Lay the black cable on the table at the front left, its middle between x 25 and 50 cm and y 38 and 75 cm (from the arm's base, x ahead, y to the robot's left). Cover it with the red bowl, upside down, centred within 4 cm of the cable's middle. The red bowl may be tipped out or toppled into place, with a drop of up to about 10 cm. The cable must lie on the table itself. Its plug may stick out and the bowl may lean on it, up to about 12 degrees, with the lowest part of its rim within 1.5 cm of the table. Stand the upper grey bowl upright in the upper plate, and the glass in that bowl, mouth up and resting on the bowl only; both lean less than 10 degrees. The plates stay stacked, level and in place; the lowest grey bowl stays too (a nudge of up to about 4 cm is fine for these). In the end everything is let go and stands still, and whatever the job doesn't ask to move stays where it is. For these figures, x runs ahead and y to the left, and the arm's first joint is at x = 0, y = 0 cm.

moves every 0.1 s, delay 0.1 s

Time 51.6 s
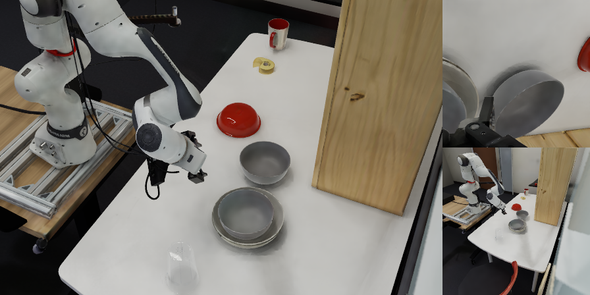C545 R484803545535578552480452585087e398668568

R490501459495491497500
R489501455494490497500
R491502461495492497500
R490502460495492497500
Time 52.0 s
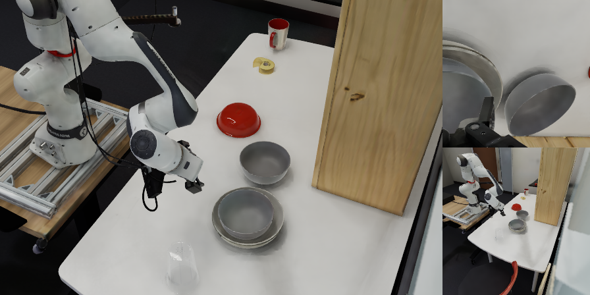C545 R481803534534580549472459587087e398669565

R490502458495491497500
R488501454494490497500
R490501461495491498500
R490501459495491498500
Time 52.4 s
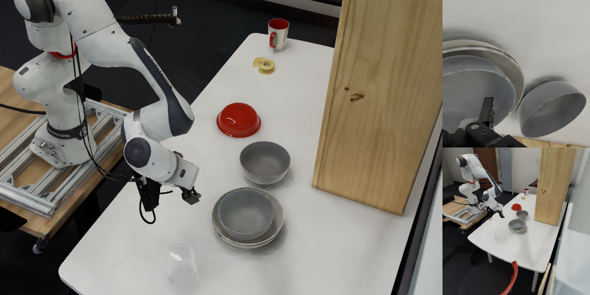C545 R478802522534582546464466587087e399670562

R490501458495490497500
R489501453494490497500
R490502460496491497500
R490502459495491498500
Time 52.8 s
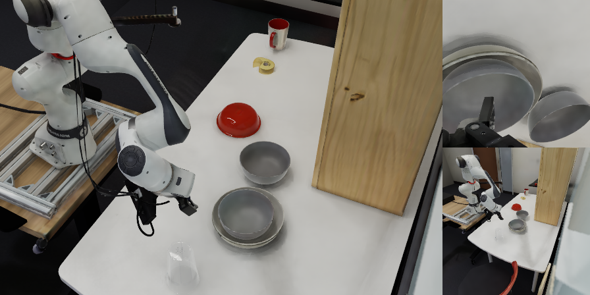C545 R475802510533584542456474586087e399671558

R489502457495491497500
R489502453494490497500
R490502460495491498500
R490503459495491498500
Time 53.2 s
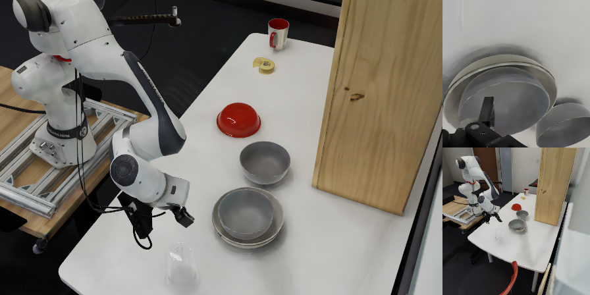C545 R472801498533586539449481584087e400673554

R490504457495490497500
R489505453494490497500
R490505460495491498500
R490507461496492498500
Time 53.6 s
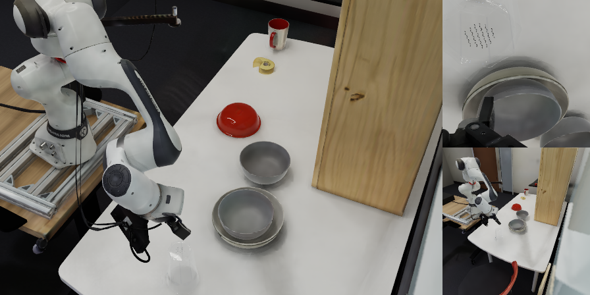C545 R469801486533587536442489581087e402675550

R491508465496492498500
R492508467496492498500
R493508470497493499500
R494507475498494499500
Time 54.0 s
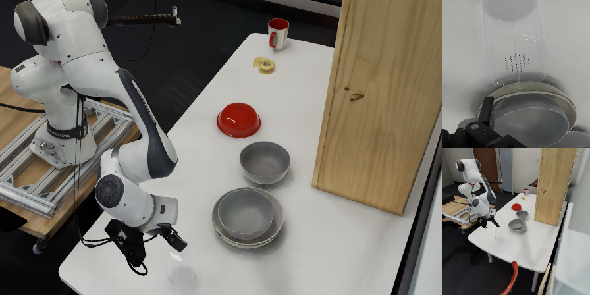C545 R467803476533588533437495577087e403678546

R495506480498495499500
R496505483499495500500
R496505486499496500500
R496504487499496500500
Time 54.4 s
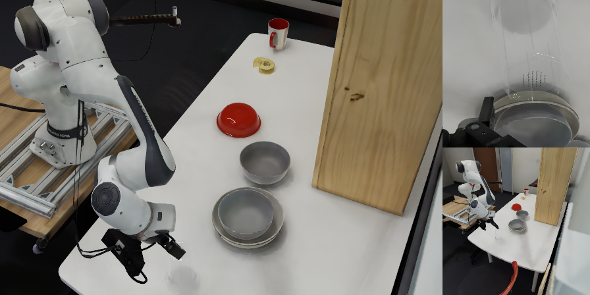C545 R466804471533589531434498575087e403680543

R496504487499496500500
R495504487499496500500
R496504488500497500500
R496504491
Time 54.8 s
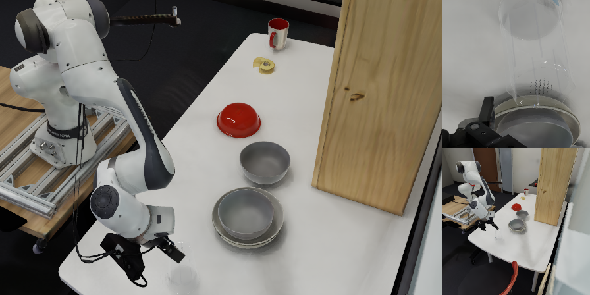C545 R465804468533589530432500574087e404681542

R497504494
R498503496
R498502497
R498502497
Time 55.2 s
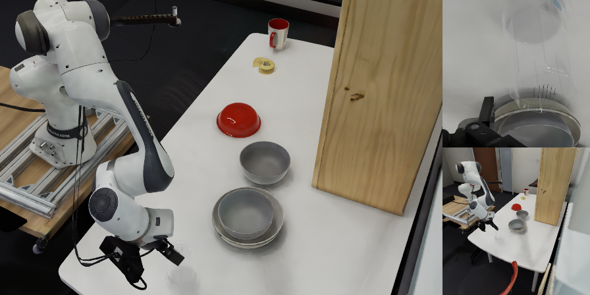C545 R465805467533589531432500573087e404682541

R498502497
R498502497
R499501498
hold
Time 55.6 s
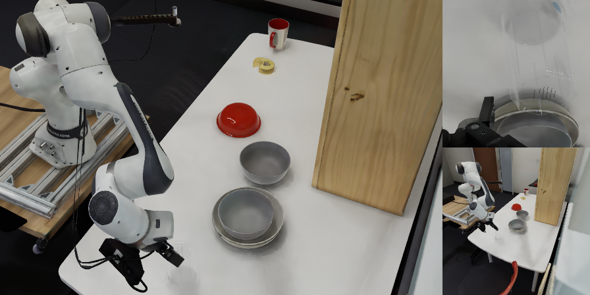C545 R465805466533589532431500572087e404683540

hold
hold
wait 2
R499502501503500496500
R499505501507500492500
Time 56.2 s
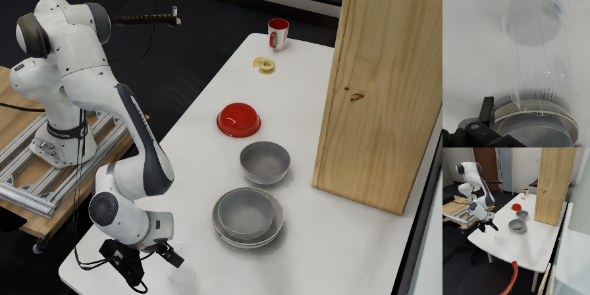C545 R465805466533589532431499572087e404683539

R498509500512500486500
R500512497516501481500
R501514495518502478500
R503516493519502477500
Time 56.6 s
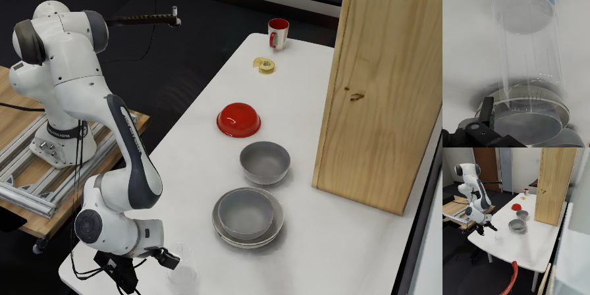C545 R462807467541580543430498571087e402687534

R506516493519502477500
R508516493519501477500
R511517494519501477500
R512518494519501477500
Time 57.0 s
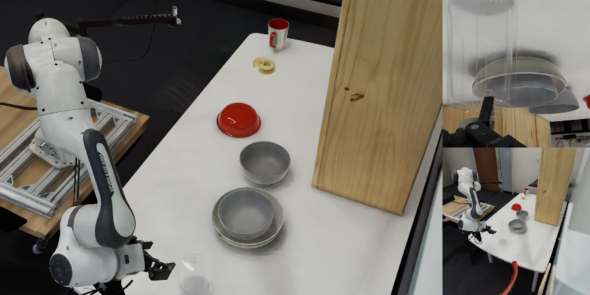C545 R460811467556560557430498571087e398697522

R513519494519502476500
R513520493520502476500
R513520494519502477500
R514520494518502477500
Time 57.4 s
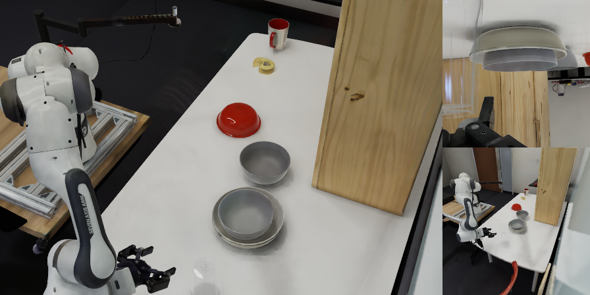C545 R461816468566535566430498571087e394713511

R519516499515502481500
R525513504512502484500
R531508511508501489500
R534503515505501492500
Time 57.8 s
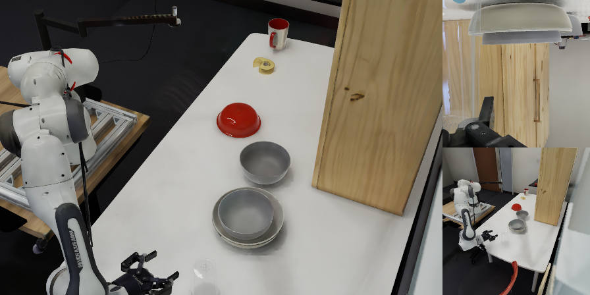C545 R464822470571512570430498572087e390730505

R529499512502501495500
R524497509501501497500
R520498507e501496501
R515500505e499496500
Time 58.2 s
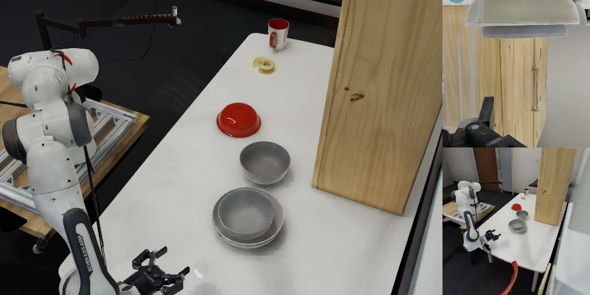C545 R470822475570506571429499570087e391734505

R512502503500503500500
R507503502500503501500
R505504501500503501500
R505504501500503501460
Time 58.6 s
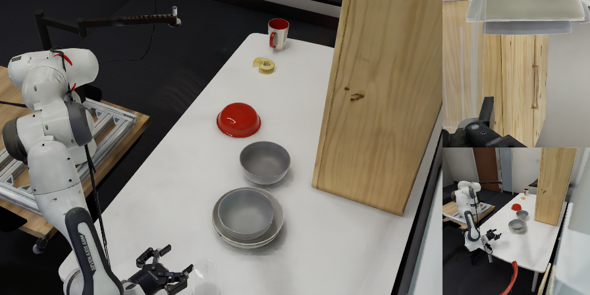C545 R472821475570505571429500570087e392734505

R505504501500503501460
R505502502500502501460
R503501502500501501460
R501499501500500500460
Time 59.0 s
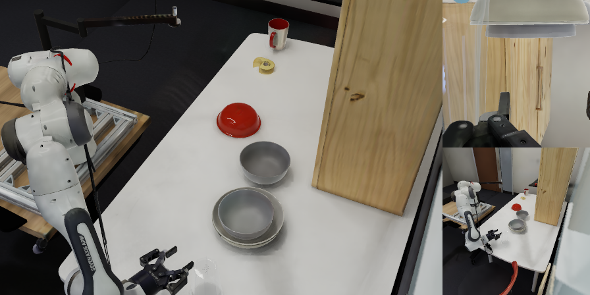C545 R473822476572505569431500572059e391734505

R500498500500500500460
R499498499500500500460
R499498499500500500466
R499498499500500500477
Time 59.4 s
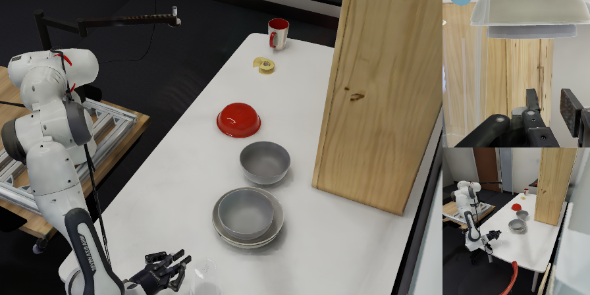C545 R474823476572505569431500572019e391734505

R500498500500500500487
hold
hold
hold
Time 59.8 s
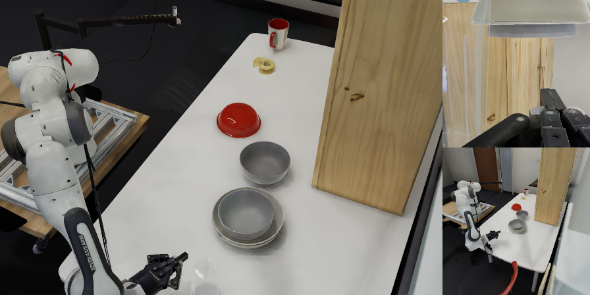C545 R473822476572505569431500572000e391733505

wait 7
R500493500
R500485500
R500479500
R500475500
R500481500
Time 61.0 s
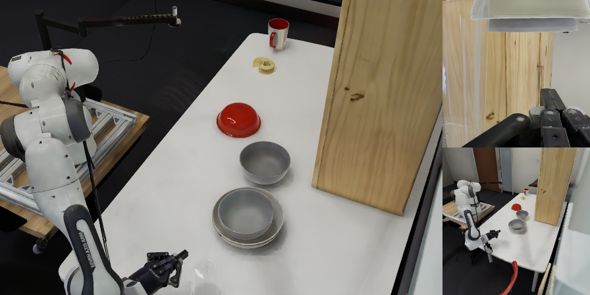C545 R474819476572505569431500572000e391731505

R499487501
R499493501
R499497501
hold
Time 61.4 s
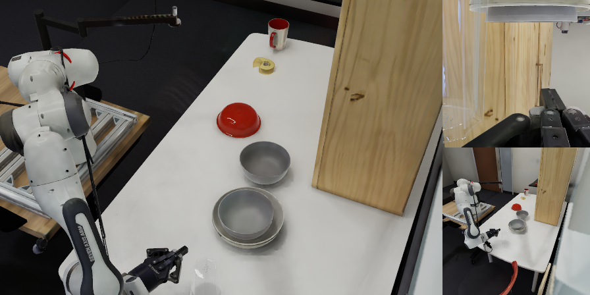C545 R474815476572506570430501572000e391727506

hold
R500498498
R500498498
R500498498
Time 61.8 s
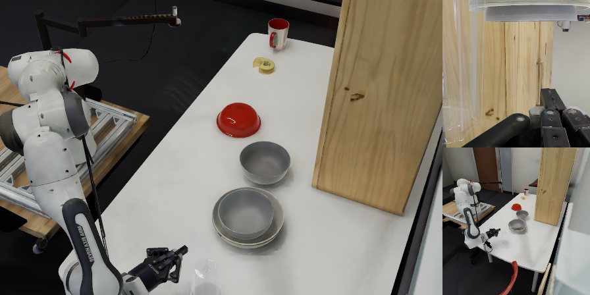C545 R474815476572505569431500572000e391727506

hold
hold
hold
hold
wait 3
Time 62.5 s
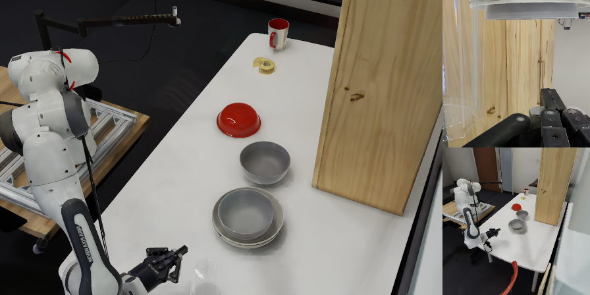C545 R473815476572505569431500572000e390727506

R491500490499503500530
R482500481499506500530
R480503467499511501540
R481507457499515501540
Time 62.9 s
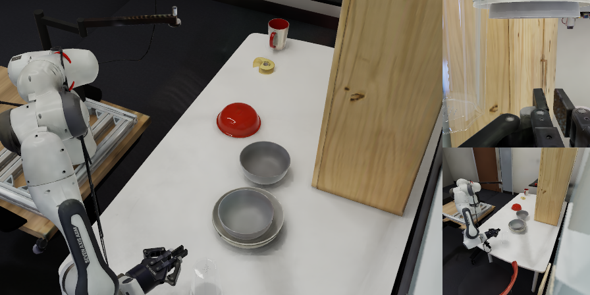C545 R472814473574504567433500574017e389727505

R487509461499513501540
R502515465499512502540
R514519471499510502540
R521522475499509502537
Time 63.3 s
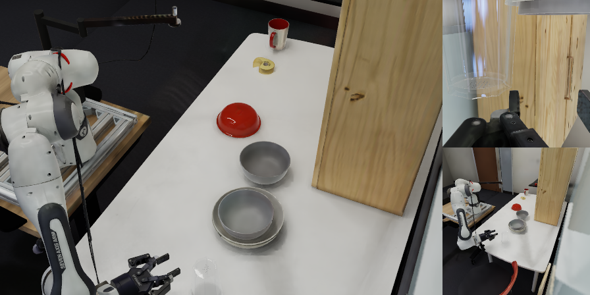C545 R467814462583504556444500583055e384727505

R522523478499507501527
R520522481499506501518
R516519484499505501508
R514518486499504502500
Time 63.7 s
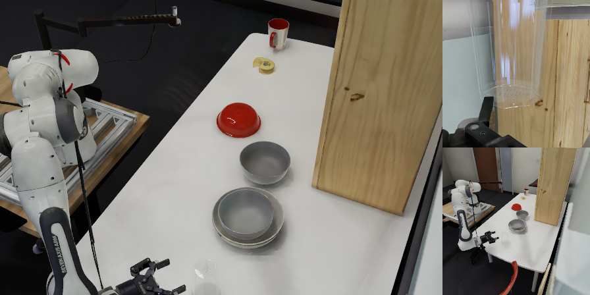C545 R471817457586503550450500586087e385730504

R512516487499503502500
R513515488499503502500e501515498
R513515488499503502500
R513515489499504501500
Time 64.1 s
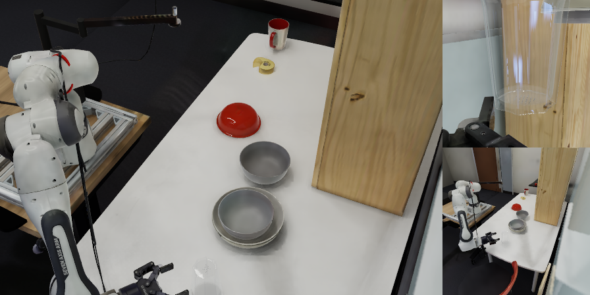C545 R474818455588504548452499588087e386732504

R510515489499503501500
R507513491
R505512492
R504511493
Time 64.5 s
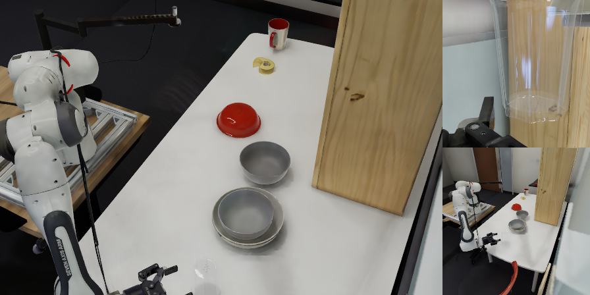C545 R476819454588504547453499588087e386733504

R503511493
R503511493
R503509495
R502507497
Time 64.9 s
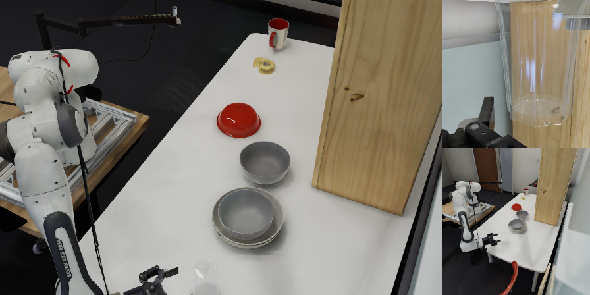C545 R477821453589505546454500589087e386734504

R501504499
hold
hold
hold
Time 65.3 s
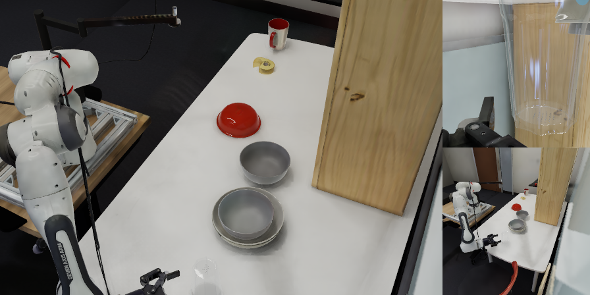C545 R477822452589505545455500589087e386736503

hold
hold
R499499502
R499499502
R499499502
R499499502
R499499502
R499499502
R499499502
R499499502
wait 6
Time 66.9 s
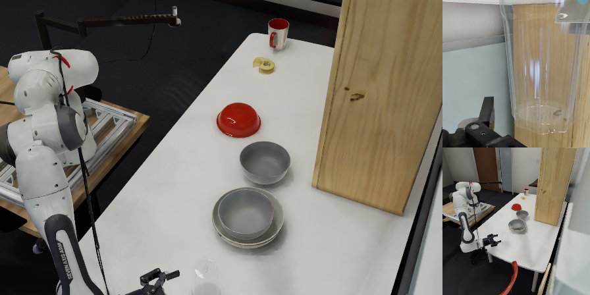C545 R477822452589505545455500589087e386736503

hold
hold
hold
hold
